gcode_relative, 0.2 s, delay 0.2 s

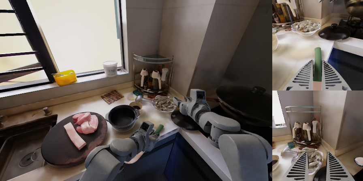R 571 -240 178, 94 0 -34, 0 -100 0, 59. L 446 -89 17, 63 -52 -57, -63 -77 0, 26. Base. Camera 48 24 582, 83 0 -55, 0 -100 0

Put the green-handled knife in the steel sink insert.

T1 G91 G1 X0.0 Y0.0 Z0.0 A0.0 B0.0 C0.0 S59.2
T2 G91 G1 X2.9 Y10.4 Z14.8 A0.2 B0.1 C0.3 S0.0
